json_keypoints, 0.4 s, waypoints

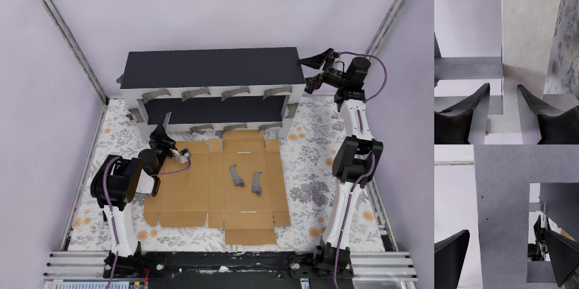R 609 -270 302, 57 82 0, 1 0 -100, 87. L 484 245 125, 95 -30 -3, -2 1 -100, 30. Camera -113 9 977, 52 2 -85, 0 -100 -2
{"right": {"points": [540.2, -368.9, 301.4, 608.6, -270.5, 355.1, 609.1, -270.4, 248.5]}, "left": {"points": [370.0, 280.5, 127.8, 483.9, 244.8, 99.6, 485.1, 244.4, 150.0]}}

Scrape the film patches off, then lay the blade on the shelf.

{"right": {"points": [541.8, -361.1, 300.8, 612.3, -263.5, 353.2, 611.5, -263.9, 246.6]}, "left": {"points": [376.2, 274.0, 131.7, 489.9, 238.0, 103.3, 491.2, 237.4, 153.3]}}
